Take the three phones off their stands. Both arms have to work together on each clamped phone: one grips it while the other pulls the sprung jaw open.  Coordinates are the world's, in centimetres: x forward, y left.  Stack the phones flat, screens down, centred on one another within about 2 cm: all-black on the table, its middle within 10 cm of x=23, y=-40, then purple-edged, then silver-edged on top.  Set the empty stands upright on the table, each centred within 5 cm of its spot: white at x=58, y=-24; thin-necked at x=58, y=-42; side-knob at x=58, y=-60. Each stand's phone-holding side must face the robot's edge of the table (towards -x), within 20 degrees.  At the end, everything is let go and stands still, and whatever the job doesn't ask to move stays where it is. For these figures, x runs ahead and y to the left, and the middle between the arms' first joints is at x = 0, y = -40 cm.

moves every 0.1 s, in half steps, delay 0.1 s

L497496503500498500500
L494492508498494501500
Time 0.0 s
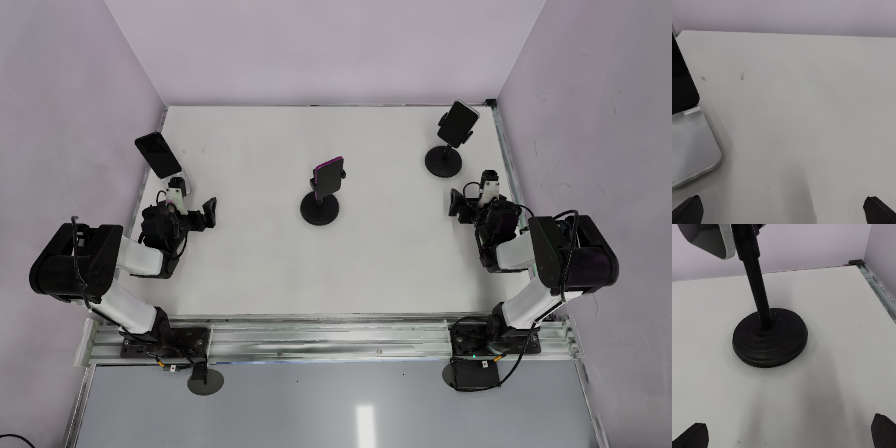C562 R588717389493536593599510503095 L399719384514538591599493488095

L483476518496486499500
L474458530496478499500
L459424547498466501500
L450406552498458501500
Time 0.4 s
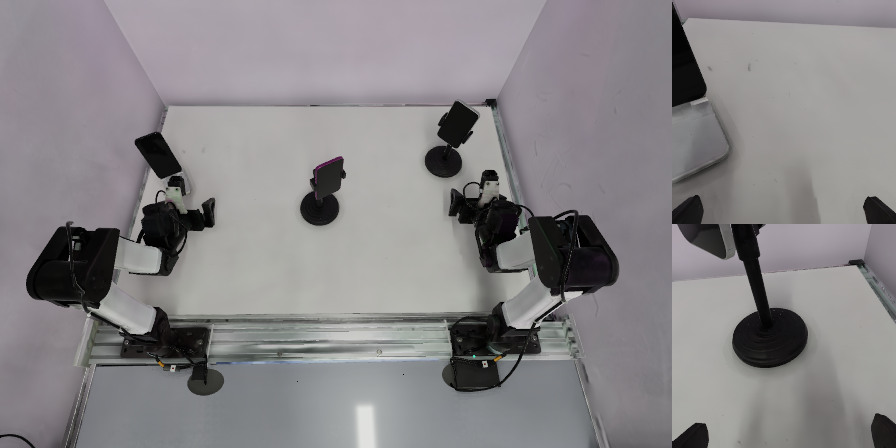C562 R588717389493536593599510503095 L396716387507541591600494495095

L445404545491452499500
L444410533485450499500
L440414524481446500500
L436414517477446501500
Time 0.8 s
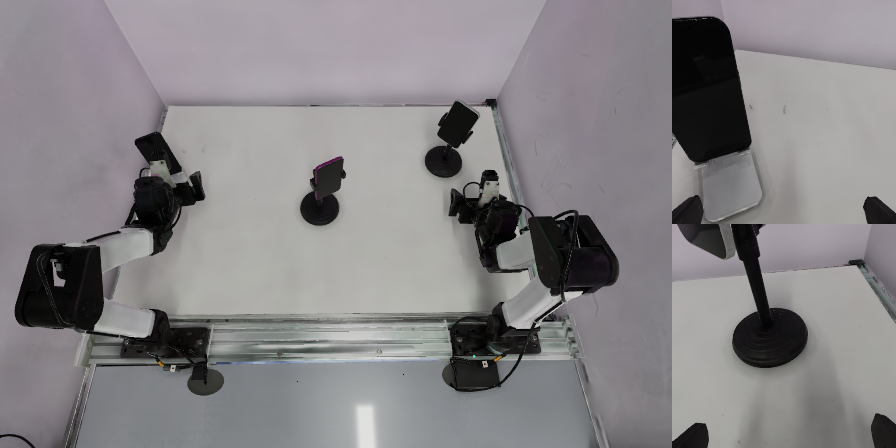C562 R588717389493536593599510503095 L389701395488543590599494516095

L434418511477446501500
L432422510479448501500
L442452509484458501500
L453484509485468501500
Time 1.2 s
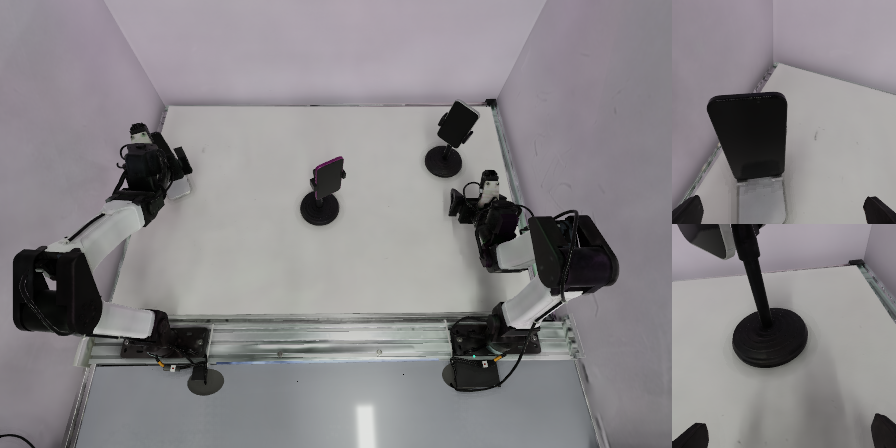C562 R588717389493536593599510503095 L381687399470548582593496537095

L463510508485478501500
L469510508490484501500
L473490513498486501500
L480476515504490501500
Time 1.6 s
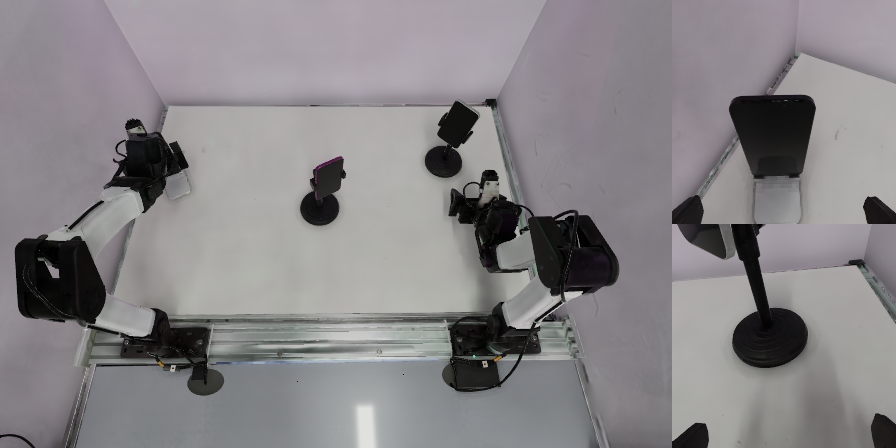C562 R588717389493536593599510503095 L377691400464555575590500543095

L483478518506492500500
L483482518506492500500
L484486522506494500500
L488480521506494500500
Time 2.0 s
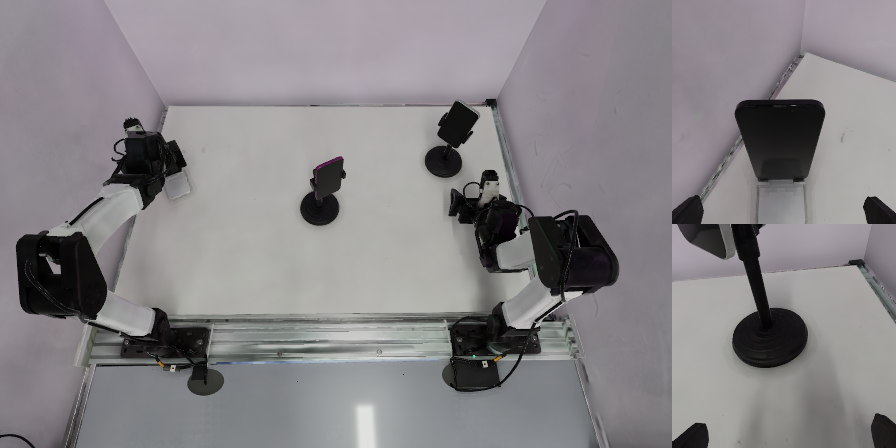C562 R588717389493536593599510503095 L376693401463556574589500545095

L489474518509494501500
L493466517511496501500
L492468515511496501500
L494468515511496501500
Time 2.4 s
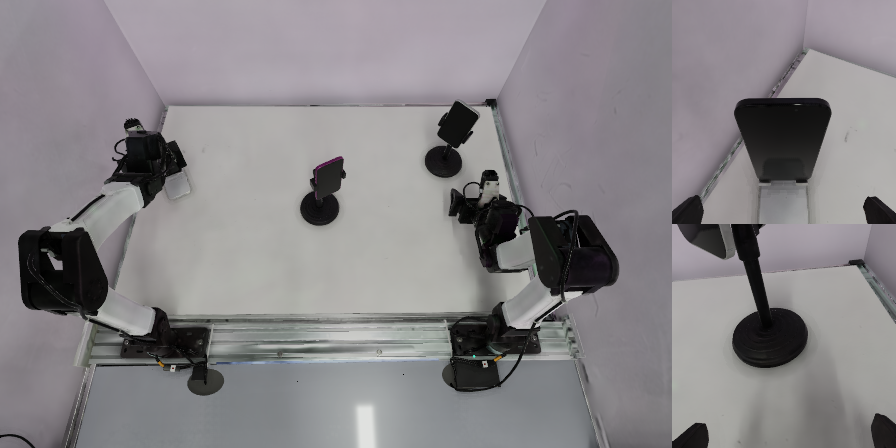C562 R588717389493536593599510503095 L376693402462556574589500545095

L494468515511496501500
L494468515511496501500
L494468515511496501500
L494468515511496501500
L494470515511496501500
L495476510509496501500
L495488504
L496496501
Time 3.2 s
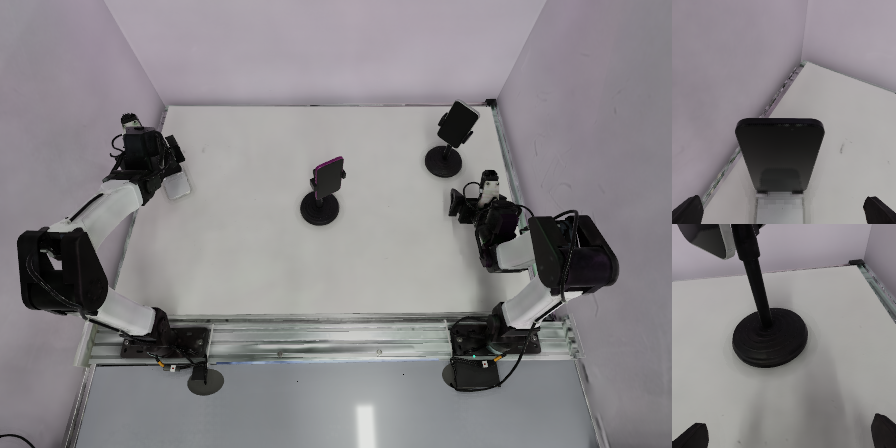C562 R588717389493536593599510503095 L375690403462553576589499546095

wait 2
R494496500500496500500 L494502506
R489494499499494498500 L490508514
R473484500499484496500 L479520532
R460470500498474494500 L471528545
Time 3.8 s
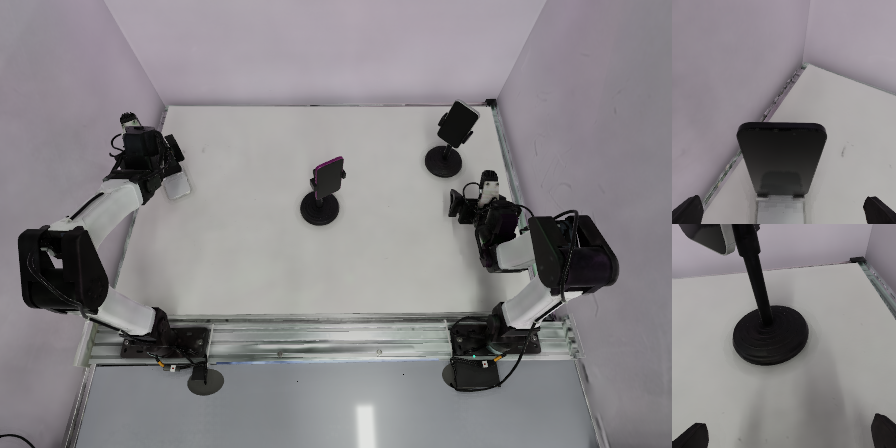C562 R587718388492538592599510504095 L374691405460553575588499547095

R437448502501462491500 L469530554503502501500
R422434505501452489500 L476528554
R411428504500444487500 L486518547504508501500
R409430498498442486500 L494510540505508503500
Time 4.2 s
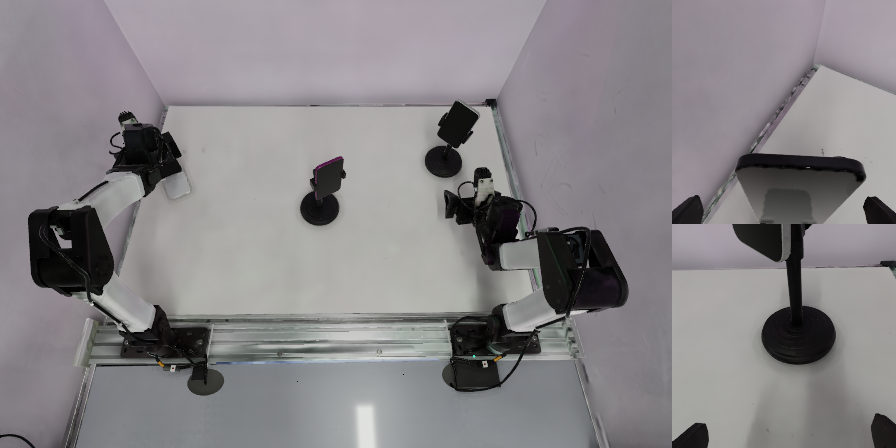C562 R577709388475539589597506525095 L368697412458553574587499550095

R409438486495440485500 L498504532504508501500
R408440477493440485500 L499502528503508501500
R432458480494454489500 L502500520501508502500
R435454475494454489500 L502500514501508502500
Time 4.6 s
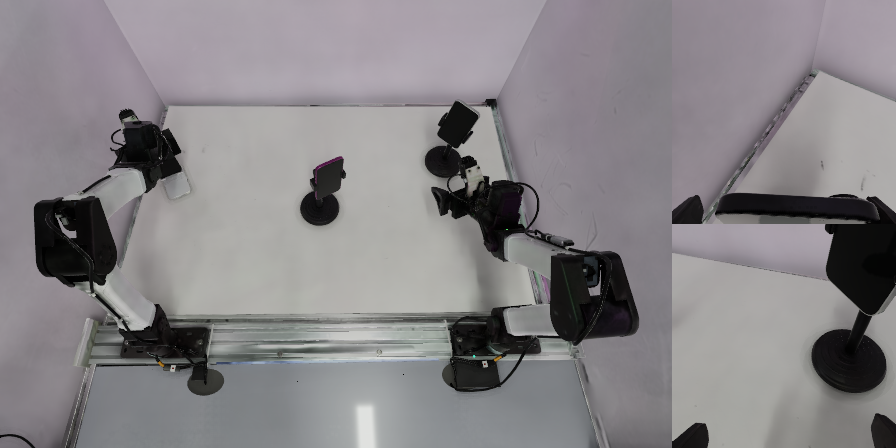C562 R566702386456543579588502547095 L366698415458551575587498550095

R434450471494452489500 L505502509499508503500
R442450477497460490500 L505504509498508501500
R439434474501456491500 L506504506498506501460
R436436464499454492500 L506504506498506501460
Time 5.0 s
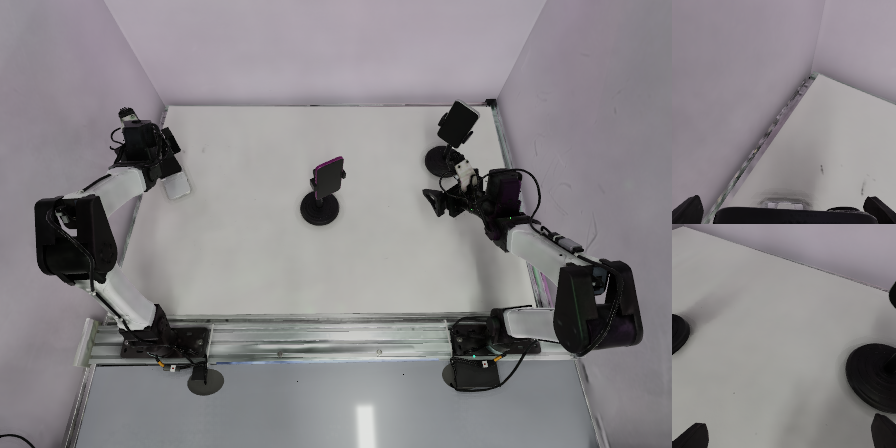C562 R559697383445547569578501562095 L366698416459551576587498549077

R446446469500460494500 L508502504498506501460
R442436464500456494500 L507504502496506501460
R440434457500454494500 L507504502496506501460
R448440462500460494500 L507504502496506501460
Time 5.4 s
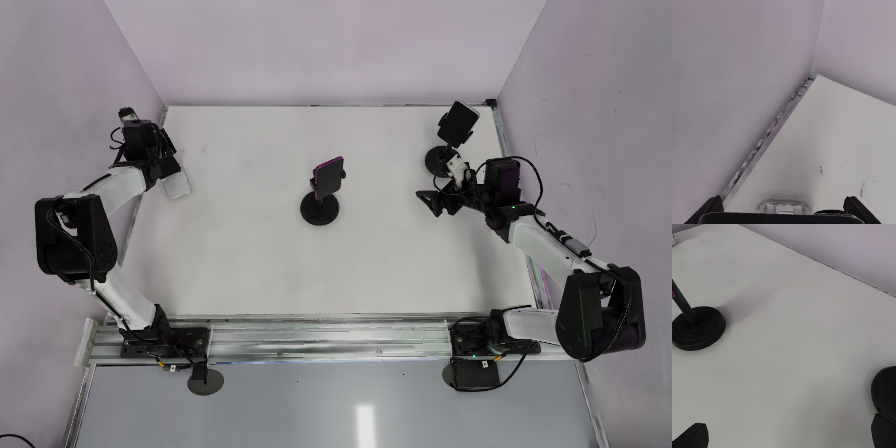C562 R552690379435551557565500576095 L366698416459551576587498549072

R443432455503456495500 L507504502496506501490
R445436447500454494500 L507504502496506501490
R453442452501460496500 L505504503498506501490
R447436448501456496500 L505494503
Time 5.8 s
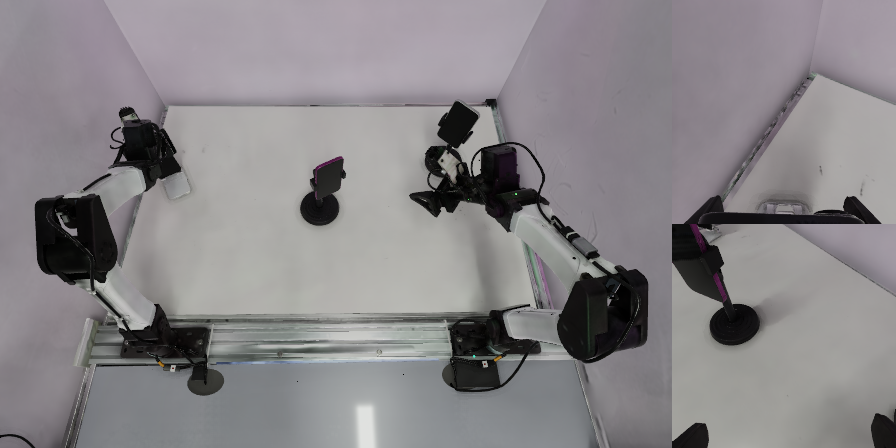C562 R545682374427553544551498586095 L367698416460551576588498548072

R447440442496452495500 L503484501
R454448450497458497500 L503484501
R450444443495454497500 L504460494
R448448433492450496500 L508436487
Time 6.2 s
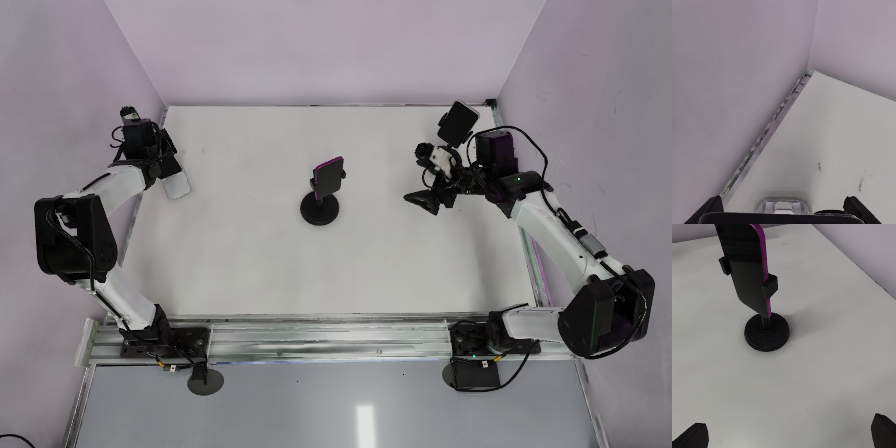C562 R538675368422555530534497594095 L367698416461554575588499547072

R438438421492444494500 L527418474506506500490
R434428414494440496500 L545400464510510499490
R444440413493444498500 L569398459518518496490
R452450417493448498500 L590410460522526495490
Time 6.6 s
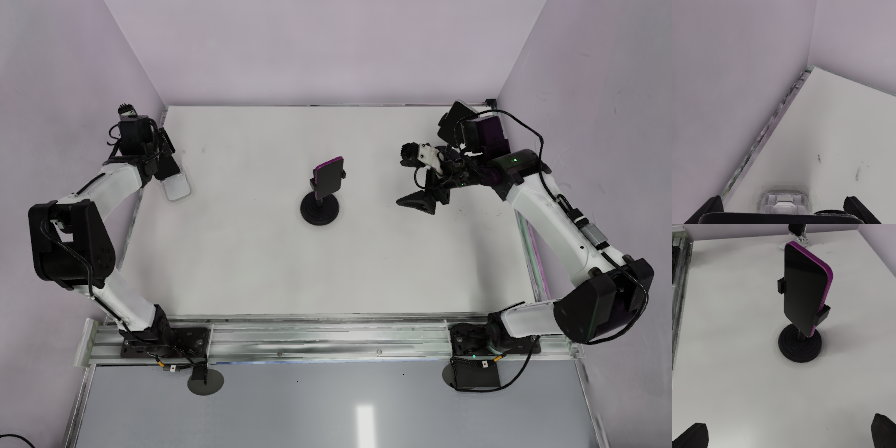C562 R529666360419557510509496599095 L372687413464552578590498543066

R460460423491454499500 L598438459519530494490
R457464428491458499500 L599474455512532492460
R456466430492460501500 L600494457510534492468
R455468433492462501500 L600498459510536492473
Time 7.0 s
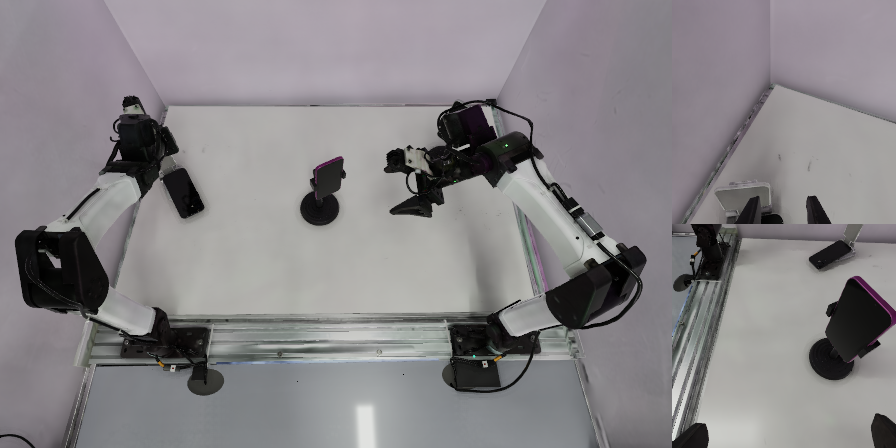C562 R523662353420559495493498600095 L384681409476547585595493531011

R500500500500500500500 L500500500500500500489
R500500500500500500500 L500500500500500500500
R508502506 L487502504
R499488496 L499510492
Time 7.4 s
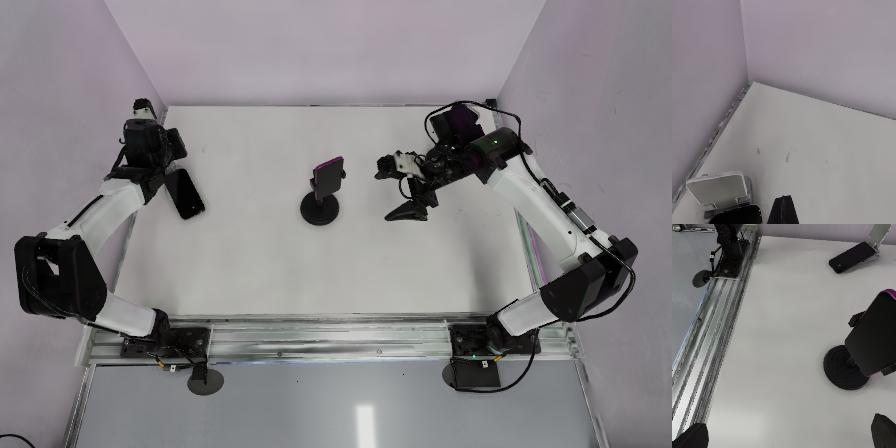C562 R521663351421561491489500599095 L387681409481546587596491526000

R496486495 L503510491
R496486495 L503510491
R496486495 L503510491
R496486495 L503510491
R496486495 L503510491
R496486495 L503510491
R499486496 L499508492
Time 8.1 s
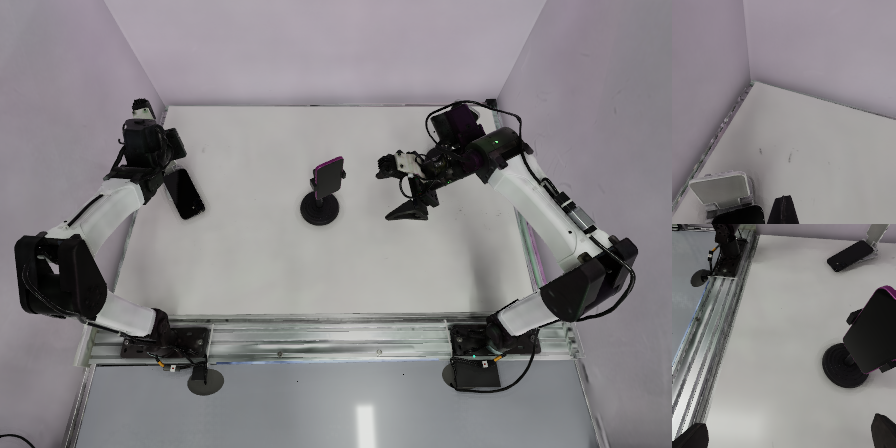C562 R521663351421561491488500599095 L388682408481547586596491526000

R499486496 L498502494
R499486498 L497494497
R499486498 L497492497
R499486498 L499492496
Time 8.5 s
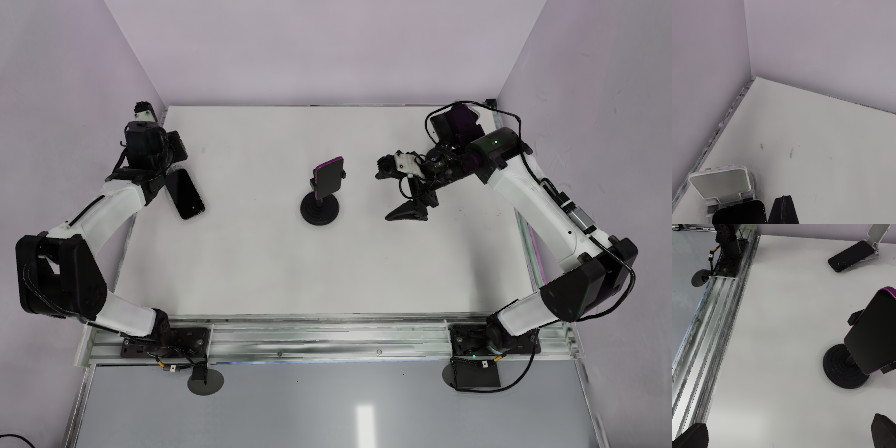C562 R521663351421560491488499599095 L388683408480547586596492526000

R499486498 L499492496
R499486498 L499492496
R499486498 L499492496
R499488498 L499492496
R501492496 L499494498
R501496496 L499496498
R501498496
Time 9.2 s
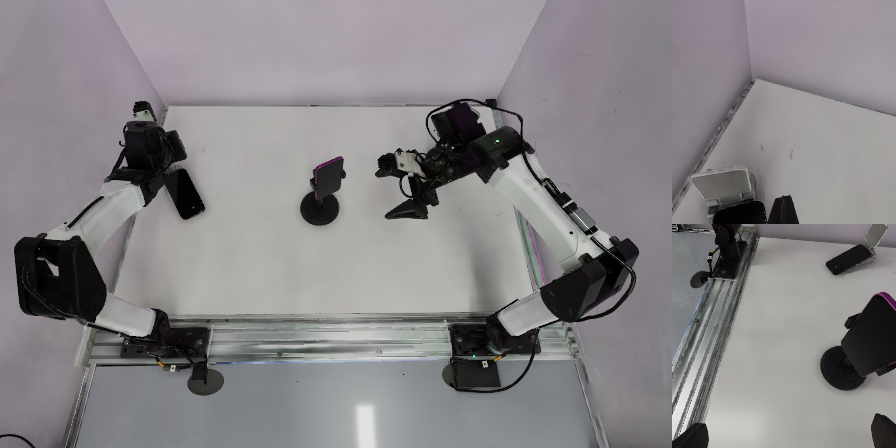C562 R521662351420560492488498599095 L388682407480546586596492526000

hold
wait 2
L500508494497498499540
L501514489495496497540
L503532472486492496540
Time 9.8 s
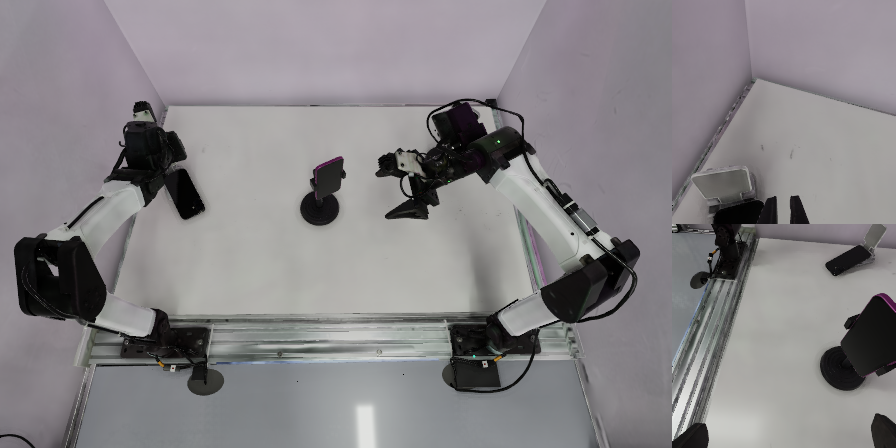C562 R521662351420560492489498599095 L388682407480547586596492527038

L505546456479490492540
L504564442473484490540
L503574432469482489537
L500574435469480489517
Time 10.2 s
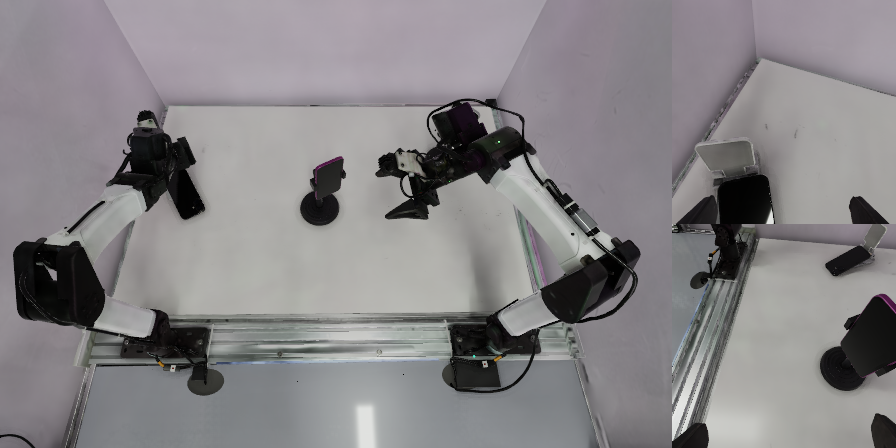C562 R521661351420560492488498599095 L389689400478556580595493531086

L499576433467478490509
L498576431467478490500
L498578429467478490500
L495580434470478491500
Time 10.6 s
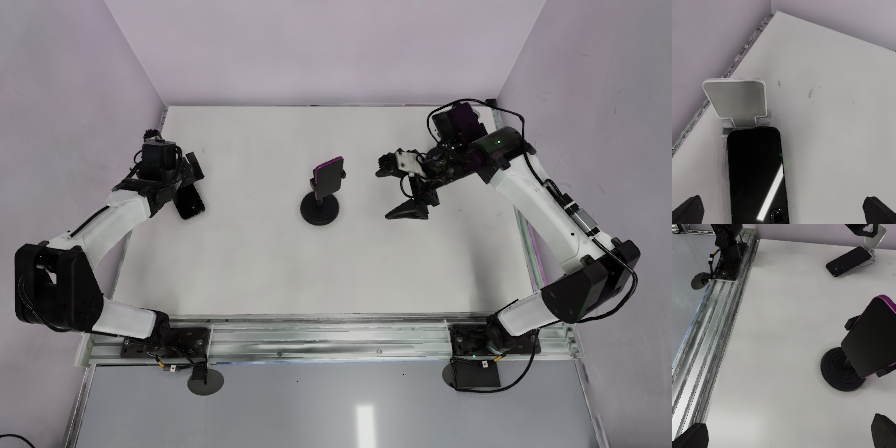C562 R521661351420560492488498599095 L391700389475569567591495540095

L493574446472480492500
L491568454477480495500
L493556466482484495500
L491554480484488497500
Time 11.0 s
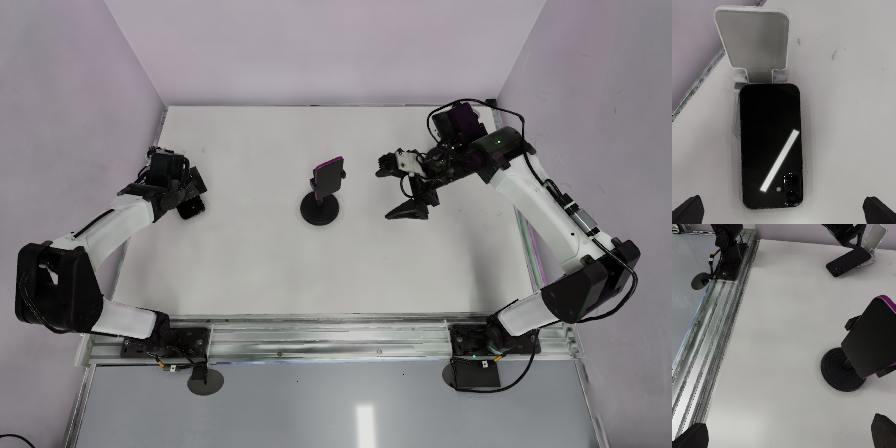C562 R521661351420560492488498599095 L390707384473575560588495546095

L491552490485490499500
L488552496487492500500
L487548498489492499500
L485542501491492499500
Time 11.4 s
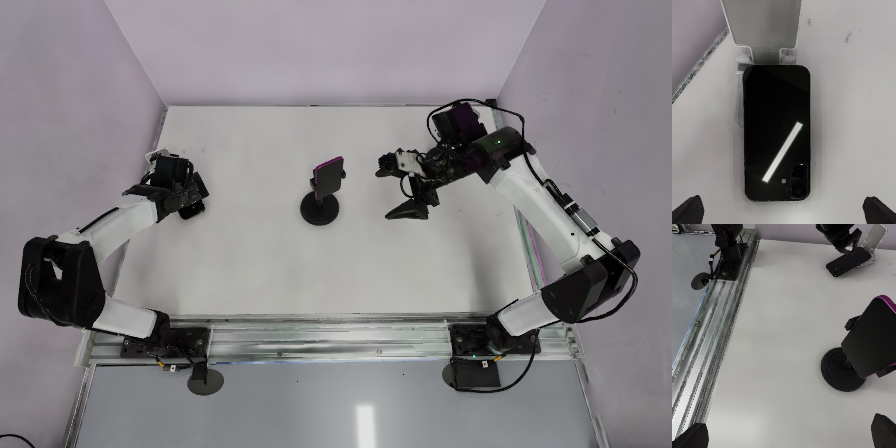C562 R521661351420560492488498599095 L390712382472578556588497548095

L489532506494494500500
L488532508496494499500
L487530511497494499500
L487530511497494499500
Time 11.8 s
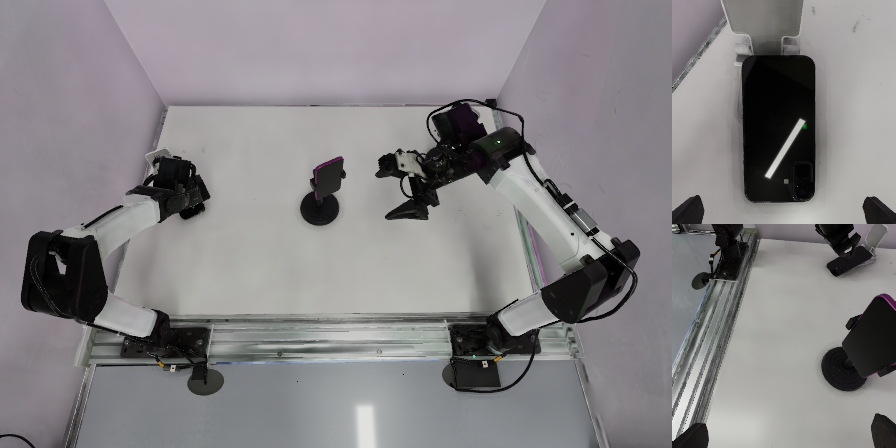C562 R521662351420560491488499599095 L390714383472578555588498548095

L488526508496496499500
L491524505496496499500
L492520502
L492518502
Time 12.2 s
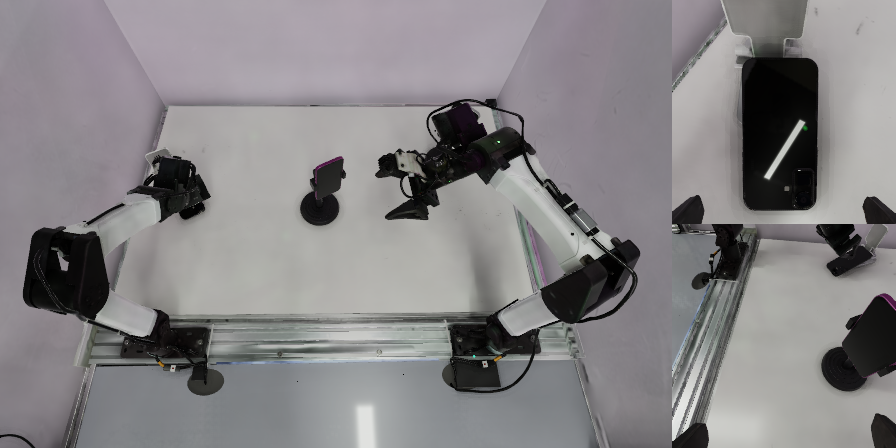C562 R521662351420560491488499599095 L389715384471578555587497549095

L492520502
L492520501
L492520501
L492520501496496499500
L492520501496496499500
L492520501496496499500
L492520501496496499500
L492520501494496500500
L493518498496496499500
L496512499
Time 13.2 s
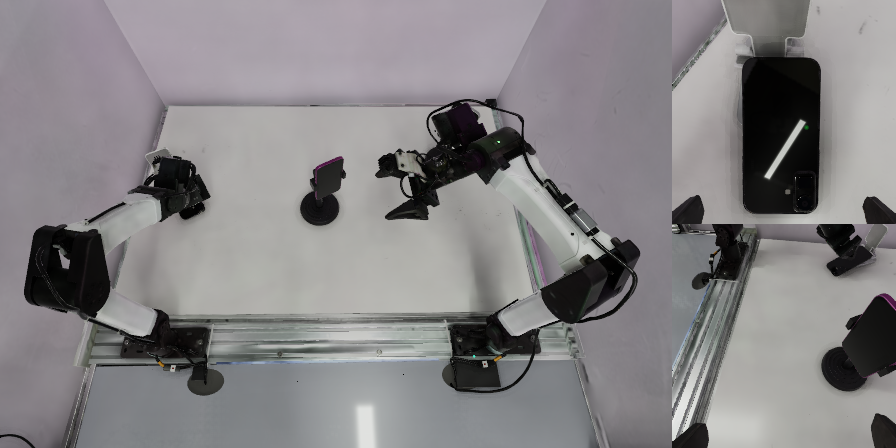C562 R521662351420560491488499599095 L389717384471579554587499549095

L498504501
hold
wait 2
L497504499
L497504499
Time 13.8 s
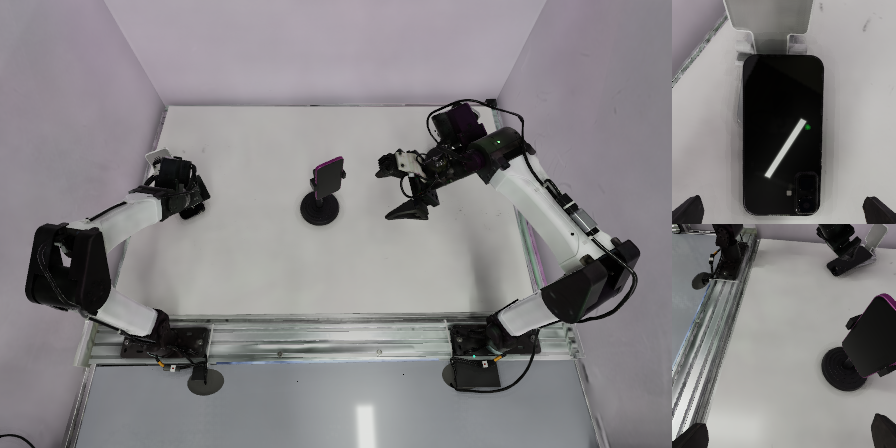C562 R521662351420560491488499599095 L389717384471579554587498550095

hold
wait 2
L497508505
L496516508
L490534520
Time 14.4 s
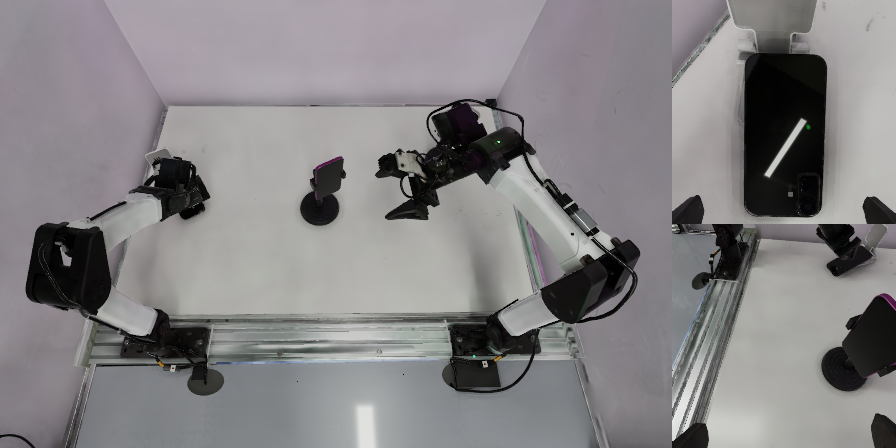C562 R521662351420560491488499599095 L388718384470579553586498551095

L484548528501502502500
L482550535
L485546537503504503500
L493530536505506503500
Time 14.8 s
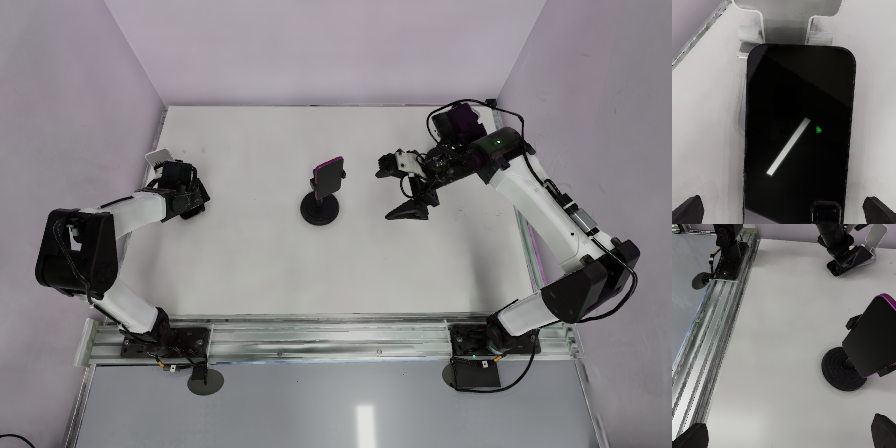C562 R521662351420560491488499599095 L384727387468580551585500553095

L497518537507508502500
L500510532506508500500
L499506528504508501500
L501502523504508501500
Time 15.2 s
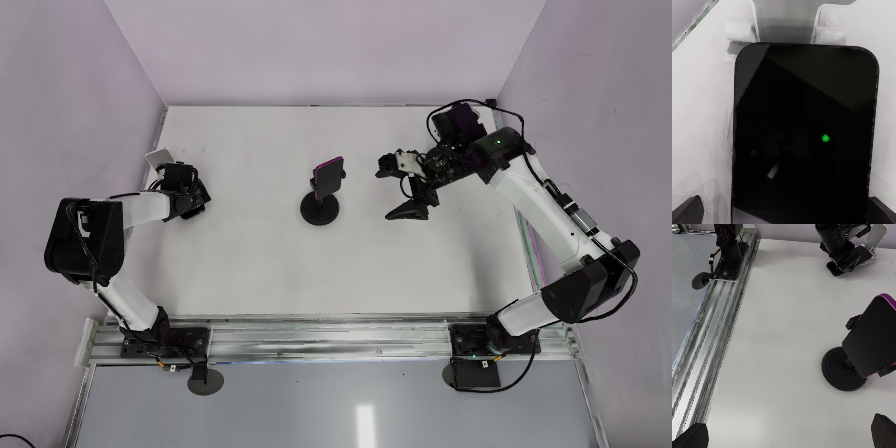C562 R521662351420560491488499599095 L383731390468579552585500553095

L502498520504508501500
L506492519504508499500
L507492515502508499500
L506492513502506499460
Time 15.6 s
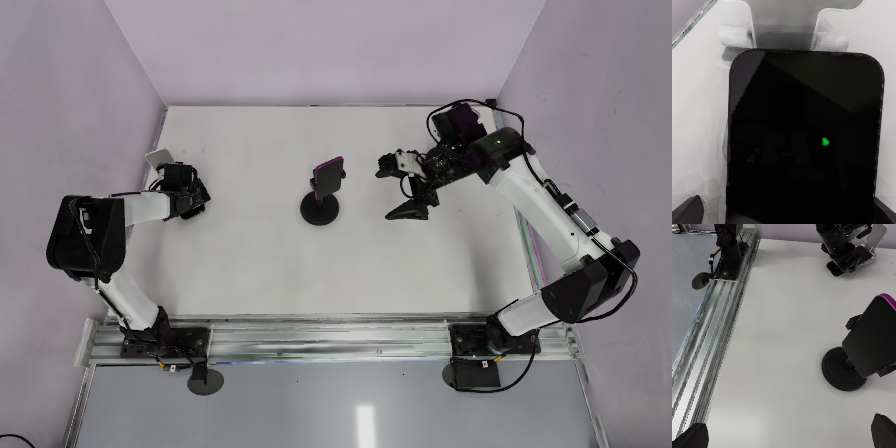C562 R521662351420560491488499599095 L382732391468579553585499553095

L506492513500506500460
L506492511501506502460
L506492511501506502460
L506492511501506502460
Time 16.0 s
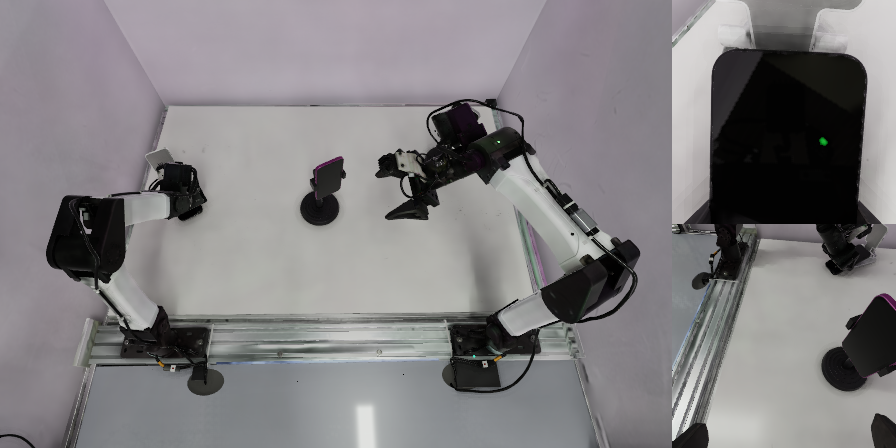C562 R521662351420560491488499599095 L383732391468579553585499553072

L506492511501506502460
L507482508501506502490
L508474506
L515454493
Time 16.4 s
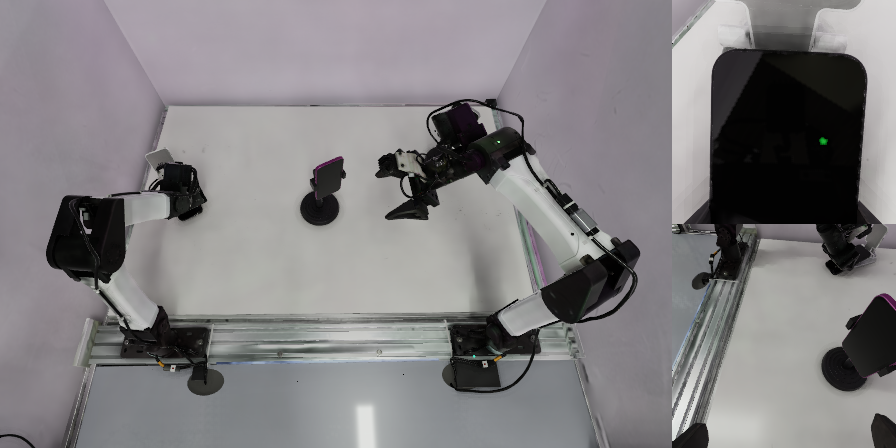C562 R521662351420560491488499599095 L383732391468579553585499552072

L517434482
L532416464500506500490
L545400458504510501490
L562408457503520501490
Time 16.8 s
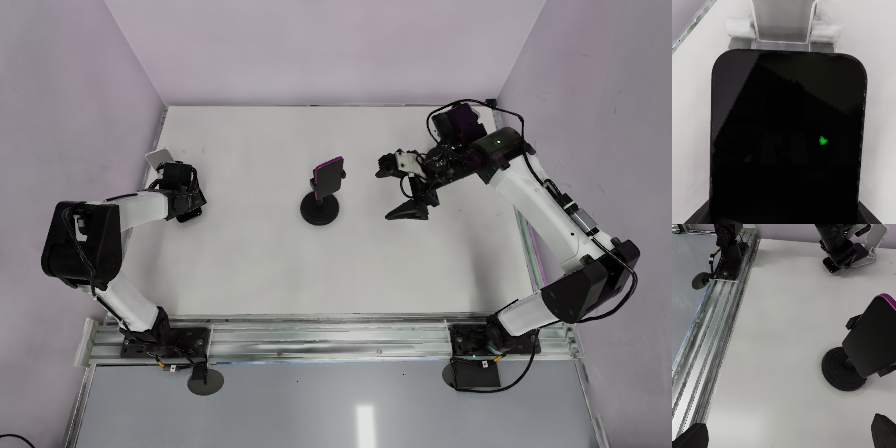C562 R521662351420560491488499599095 L386725387470580552587501549072

L571430454498528501490
L575460452490536503490
L579480453485544505490
L581488457485550505490
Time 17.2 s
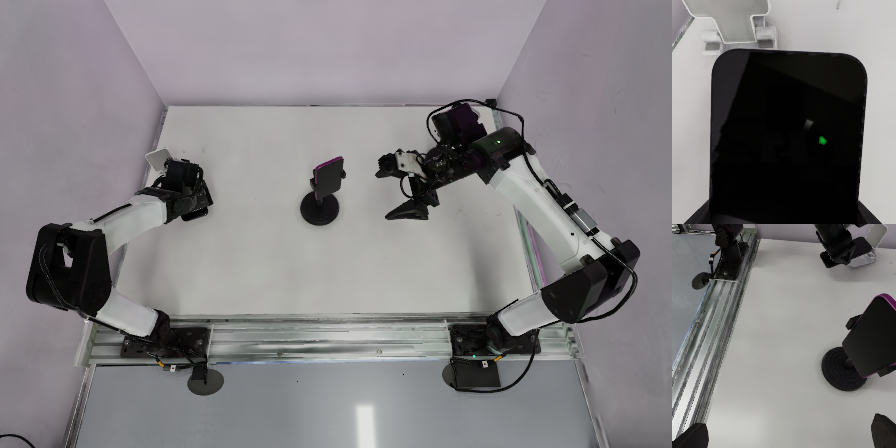C562 R521662351420560491488499599095 L398718381479582554594503533072

L582490461485554505490
L583488464487556504490
L584486466489556504490
L586486466490558503490
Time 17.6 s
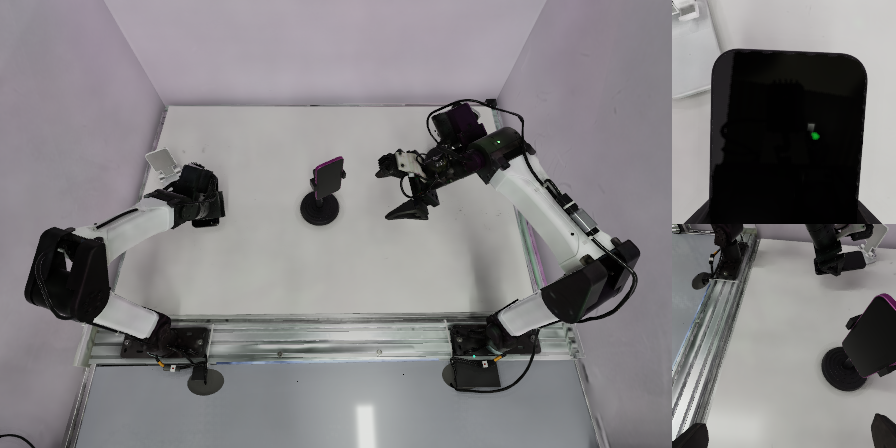C562 R521662351420560491488499599095 L410720376490586549599508507072

L586482468492558501490
L585480470492558501490
L585478470494558500490
L587476471494558500490
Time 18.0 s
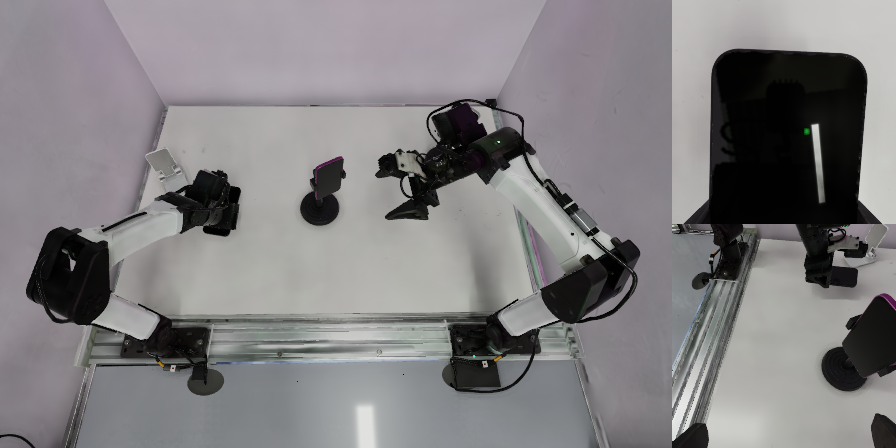C562 R521662351420560491488499599095 L419721371499590544598509483072

L591474475495558497490
L593472476495558497490
L593476476495560497490
L593482469493560498490
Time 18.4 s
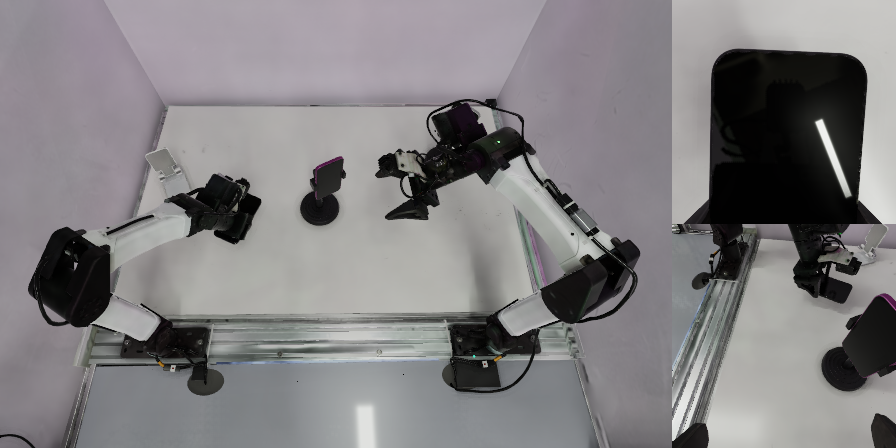C562 R521662351420560491488499599095 L432721366511592538588508454072

L592486466491560499490
L593484463491560497490
L596482464492560496490
L597480462492560496490
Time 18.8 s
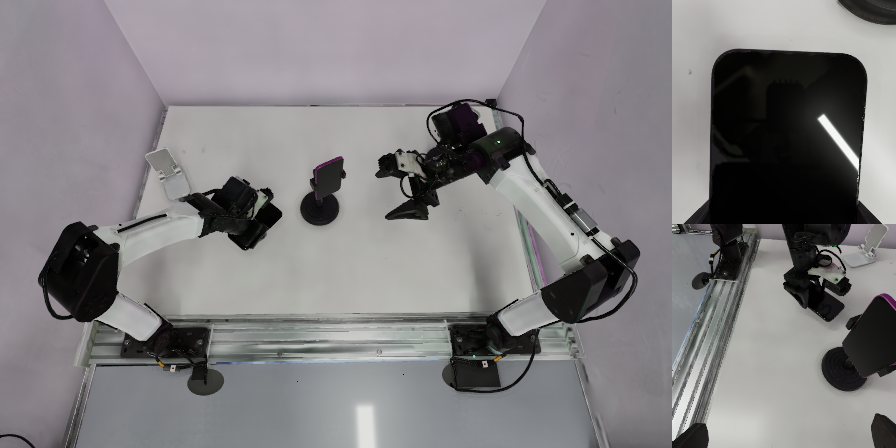C562 R521662351420560491488499599095 L442721362518594530575507434072

L600480459492560496490
L602476458494560494490
L603474456494558494490
L579474466496544493490
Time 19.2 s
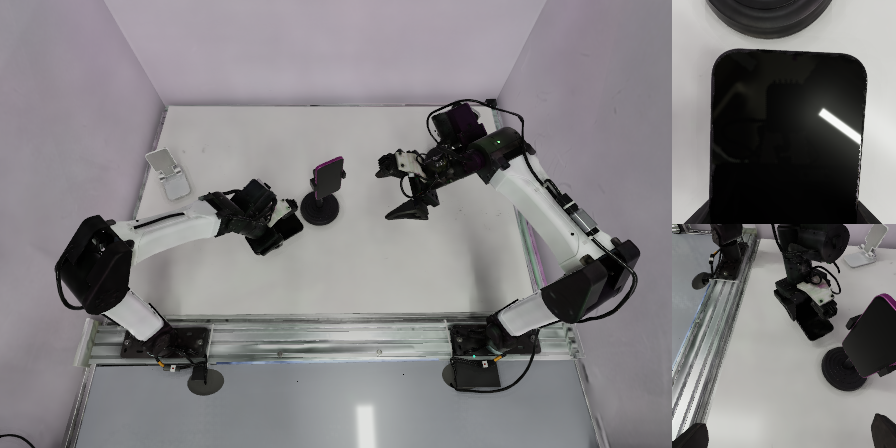C562 R521662351420560491488499599095 L456721357524595521554504416072

L580470469496542493490
L583468471496542493490
L580468474496540493490
L589468471495542491490
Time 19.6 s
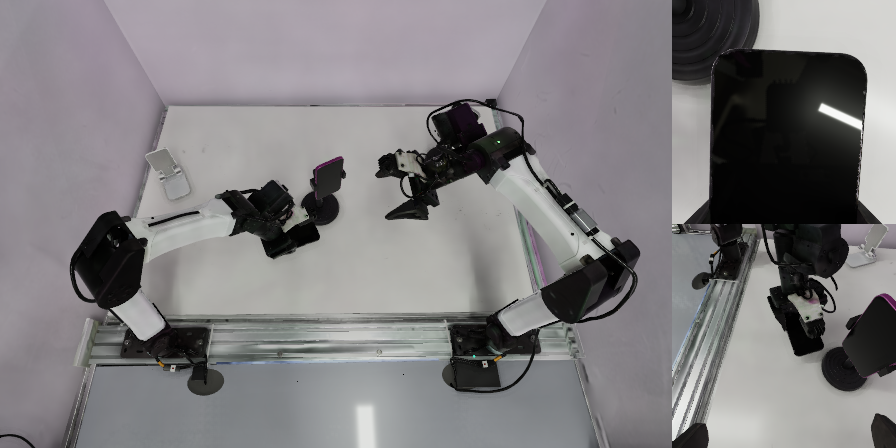C562 R521662351420560491488499599095 L468720354528595514536503407072

L591470468493544492490
L584470473494540494490
L586476472495540491490
L575480471495538491490
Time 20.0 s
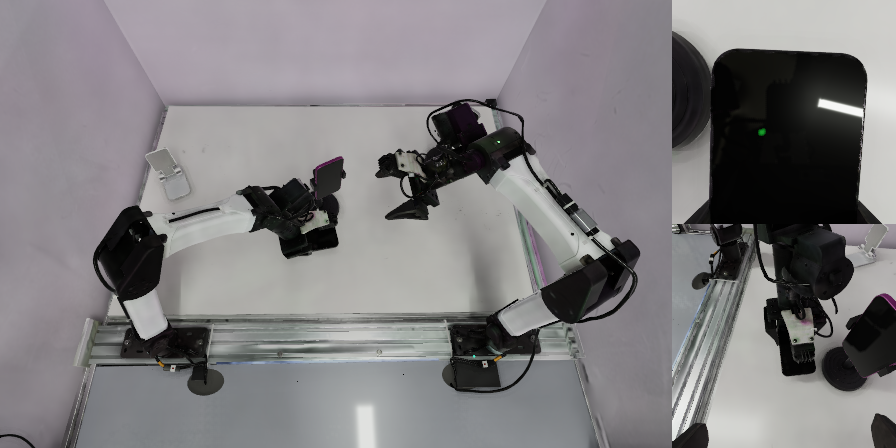C562 R521662351420560491488499599095 L480719352531595507520501402072

L569484473493534492490
L556494479493528492490
L542498482495522491490
L530500484495516491490
